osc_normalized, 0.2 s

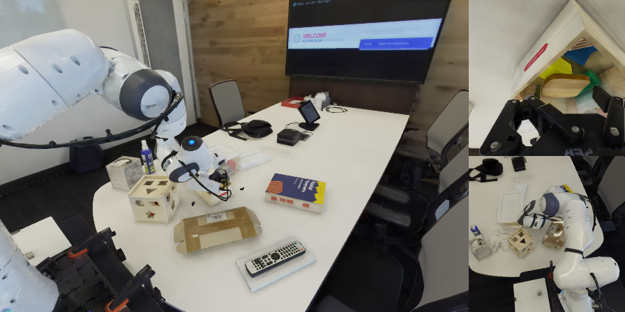R 706 143 51, 50 20 -85, -39 92 -1, 80. Camera 81 -495 648, 68 57 -45, 63 -78 -3

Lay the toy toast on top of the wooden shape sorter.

[-0.001, -0.003, 0.002, 0.000, -0.004, -0.001, -0.81]
